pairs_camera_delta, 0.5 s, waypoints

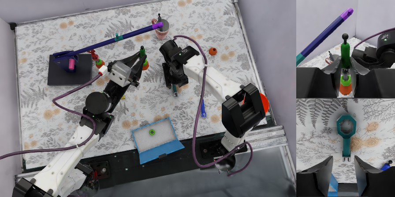R 117 -62 860, -3 14 99, 98 -17 5, 40. L -22 -133 594, 55 -83 -6, 83 55 -11, 14. Camera 883, 0 -18 -98

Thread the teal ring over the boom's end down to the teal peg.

R: position x=+7 y=+16 z=+30 rotation rx=-2.7 ry=+1.6 rz=-0.8 grip=+1 | L: grip=-14
